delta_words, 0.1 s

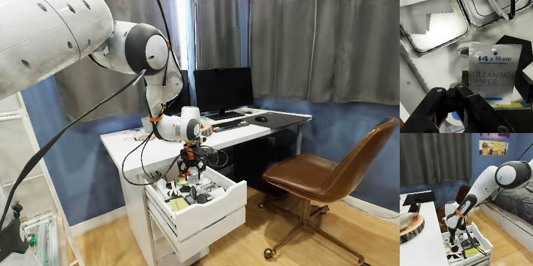R -65 467 843, -4 100 -1, -98 -4 -19, 55. Camera 369, -2 28 96, 100 6 0

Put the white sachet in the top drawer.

R right 9 down 3 away 4 ccw 2 tipright 2 close 14
